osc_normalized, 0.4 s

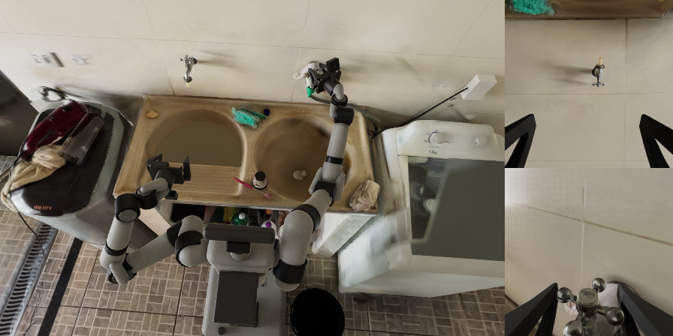R 708 -237 342, 84 54 -3, 54 -84 7, 49. L 279 251 318, 93 -1 -37, 1 100 1, 89. Camera -200 -42 1182, 47 3 -88, 6 -100 0

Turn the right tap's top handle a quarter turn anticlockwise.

[-0.002, 0.010, 0.013, -0.034, -0.004, 0.240, -0.53, 0.000, 0.000, 0.000, 0.000, 0.000, 0.000, -0.98]
